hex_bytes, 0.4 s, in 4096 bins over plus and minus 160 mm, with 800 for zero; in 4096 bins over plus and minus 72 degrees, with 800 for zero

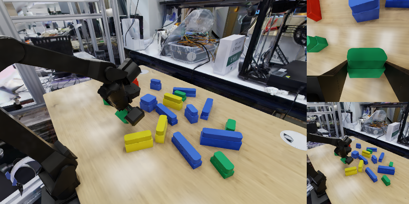R -130 353 465, -1 89 46, 73 32 -61, 60. Camera 414, -2 55 84, 100 4 0

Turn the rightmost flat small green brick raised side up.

8A97D9893852B1C5995E0
